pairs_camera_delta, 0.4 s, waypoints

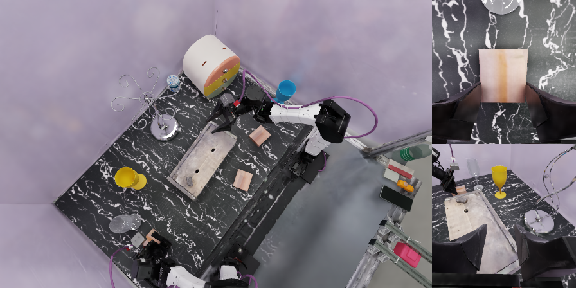R -19 -76 872, -89 43 -14, -45 -86 25, 49. L -262 438 938, -49 -17 85, 64 -74 22, 73. Camera 1056, 1 -28 -96

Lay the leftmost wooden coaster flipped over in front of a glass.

R: position x=+0 y=+0 z=+0 grip=+1 | L: position x=+0 y=+1 z=+0 rotation rx=-0.4 ry=-1.1 rz=-0.6 grip=-41
